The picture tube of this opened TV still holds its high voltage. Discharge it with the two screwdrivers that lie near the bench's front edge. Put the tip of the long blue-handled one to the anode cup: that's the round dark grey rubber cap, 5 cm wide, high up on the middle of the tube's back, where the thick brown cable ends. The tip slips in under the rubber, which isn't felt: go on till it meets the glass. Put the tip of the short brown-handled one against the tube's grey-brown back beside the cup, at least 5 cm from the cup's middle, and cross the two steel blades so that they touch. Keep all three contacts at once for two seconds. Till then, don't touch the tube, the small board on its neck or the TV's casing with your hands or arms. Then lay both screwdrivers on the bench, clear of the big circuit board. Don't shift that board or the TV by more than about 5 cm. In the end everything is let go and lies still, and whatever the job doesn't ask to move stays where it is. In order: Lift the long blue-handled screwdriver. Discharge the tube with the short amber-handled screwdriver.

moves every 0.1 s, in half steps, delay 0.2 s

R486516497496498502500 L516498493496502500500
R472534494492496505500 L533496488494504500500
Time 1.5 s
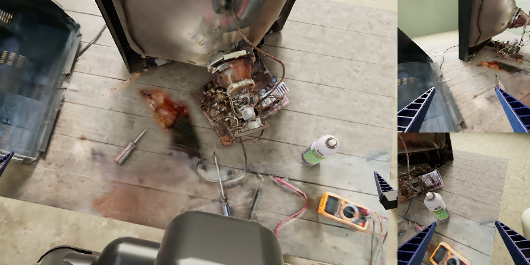C575 R616694282483559579598502520104e609661167 L384694299561527575578497438103e379641203

R453552487489492509500 L553494486490506503495
R441564482485490511500 L567496485486508503495
R426572479483488515493 L581504504484512503493
R418578478481488517493 L584516522482514505495
R410574480481486521493 L577524543484516503494
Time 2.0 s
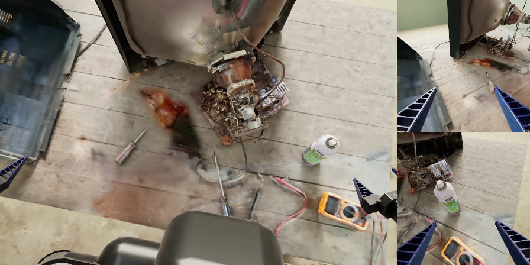C575 R605706279474565571596511526102e609662168 L396694296564534569575492434098e381634202

R407570484484486523500 L566528554488514501495
R403562491486486523494 L560532560492512501494
R397558495484486523500 L558534560494510500500
R392546500479484521493 L558540554494510500494
R390534500477482520495 L560544550496510498500
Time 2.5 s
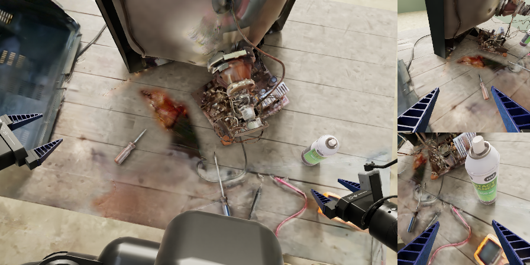C575 R581724275453568556588534533091e613663174 L414701309570543556567486427089e378631217

R389510496475478512493 L560554530498506498493
R387492490470474506495 L559562512500504498495
R396468477468476496492 L557568490502492500490
R405452467465480488494 L555570478504482502492
R413446456469484480492 L562566474497484510489
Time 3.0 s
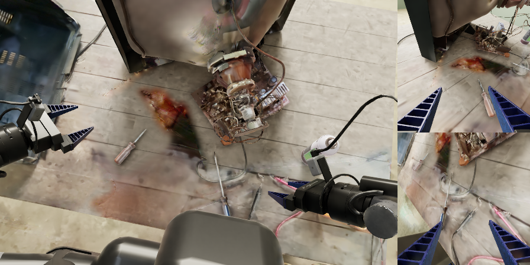C575 R552728273437572528577553535080e620662197 L429715318573543553564485425078e377635235

R416446450470488476495 L567560483490490523492
R422462443474488472492 L567540477486500523491
R426478445478490467494 L560530468481506521494
R439506452485492463492 L538524463481504521493
R451530465493492460495 L525516458485502517495
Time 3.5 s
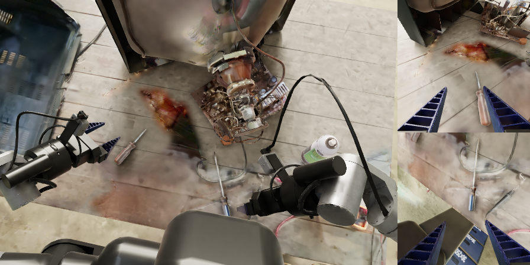C575 R533718261450586500583549526069e618663226 L442730313559556557573492432063e376640235

R469556486503500460492 L513510461489498513495
R482574507513506461494 L508506469493496511500
R495568516518506471494e438498552 L505502480496496506500
R502558524521506479500e458488535 L503500488498498502500
R506544522517506485500 L502500494
